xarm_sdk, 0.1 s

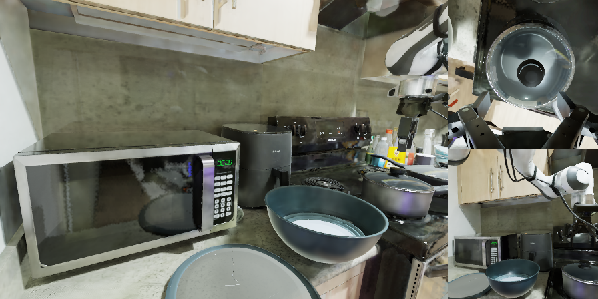R 535 -342 257, 0 3 -100, 29 -96 -3, 88. Camera 161 477 375, 89 -42 -19, -42 -90 3
arm.set_servo_cartesian([535.3, -342.4, 257.0, -178.5, -0.7, 16.8])
arm.set_gripper_position(850)

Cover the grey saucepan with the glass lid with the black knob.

arm.set_servo_cartesian([519.1, -337.9, 283.3, -179.6, 0.3, 16.0])
arm.set_gripper_position(849)
